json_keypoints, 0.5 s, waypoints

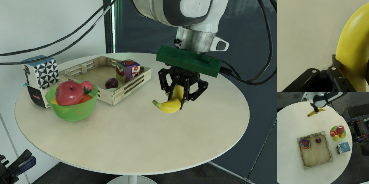R 593 -264 77, -3 10 -99, -17 98 11, 35. Camera 147 -429 368, 72 49 -49, 57 -82 3
{"arm": {"points": [596.7, -276.3, 196.4, 597.2, -291.0, 74.1, 588.1, -236.9, 80.0]}}

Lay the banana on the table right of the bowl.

{"arm": {"points": [607.9, -330.5, 141.2, 606.5, -325.6, 20.9, 602.6, -305.8, 23.4]}}
